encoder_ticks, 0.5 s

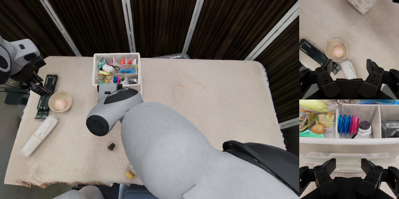R joints 59 17 -19 -128 -79 161 67, 477 144 147, 64 4 -77, 6 -100 0, 55. L joints 36 -14 -16 -135 -4 122 26, 439 408 287, 0 0 -100, -74 -67 0, 68. Camera 176 -26 847, 37 3 -93, 4 -100 -1
2724,2246,1832,596,1153,3884,2807,55,2460,1893,1871,512,2000,3432,2342,68

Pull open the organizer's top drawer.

2737,2214,1843,561,1130,3862,2841,55,2460,1893,1871,512,2000,3432,2342,68
